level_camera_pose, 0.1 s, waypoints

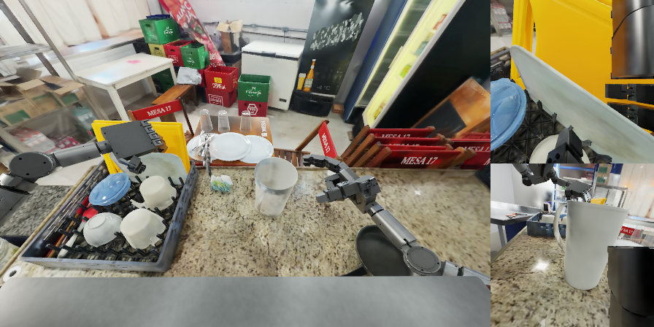R 251 487 331, -94 31 -17, -10 -69 -72, 162, tips -101 4 163, -215 -173 118, -194 -199 119, -51 -80 42, -35 -101 41. L -418 507 495, -43 87 24, 16 -19 97, 64, tips -108 48 147, -131 114 146, -109 134 147, -47 84 40, -28 103 41. Base. Camera 725, 0 73 68, 100 -1 0
R563622333406531483490431428162t500500500i500500500m500500500r500500500l500500500 L396627374457587524516481597064t500500500i500500500m500500500r500500500l500500500 B500500500

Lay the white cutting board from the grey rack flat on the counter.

Rt500499500r499500499l500500499 L394628374458588524516481597062t500501500r500500499l500500499
